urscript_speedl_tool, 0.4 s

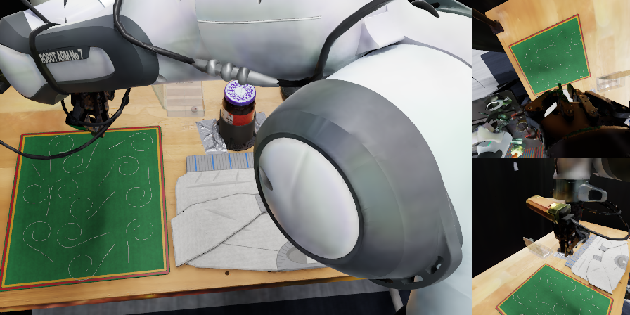R -182 640 510, 1 100 0, 23 0 97, 16. Camera 856, 6 81 58, 100 -8 0

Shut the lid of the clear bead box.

speedl(in_tool([0.029, 0.109, 0.045, 0.00, 0.02, -0.16]), a=5)
rq_move(206)
